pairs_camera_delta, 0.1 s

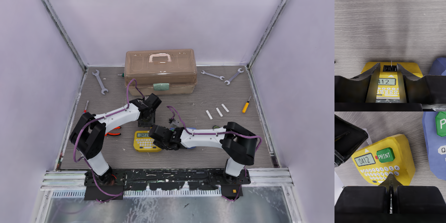R -56 160 962, -30 0 95, 81 53 25, 0. L -108 77 1011, -1 18 98, 100 1 1, 36. Camera 972, -1 -50 -87

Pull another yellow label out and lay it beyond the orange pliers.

R: position x=+22 y=+16 z=+12 rotation rx=-1.0 ry=+2.4 rz=-1.7 | L: position x=+8 y=-4 z=-1 rotation rx=+1.0 ry=+0.9 rz=-0.6 grip=+1
